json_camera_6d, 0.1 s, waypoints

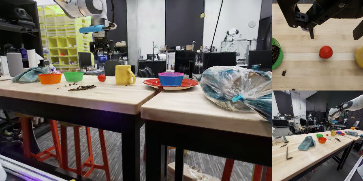R -191 -172 913, 3 97 24, 91 7 -41, 85. Camera 144, -1 -98 -21
{"arm": {"position": [-0.191, -0.172, 0.913], "rotation": [0.413, -0.228, 0.881, 0.910, 0.072, -0.408], "gripper": 0.085}}

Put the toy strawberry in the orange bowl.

{"arm": {"position": [-0.201, -0.114, 0.925], "rotation": [0.526, -0.207, 0.825, 0.850, 0.096, -0.518], "gripper": 0.085}}
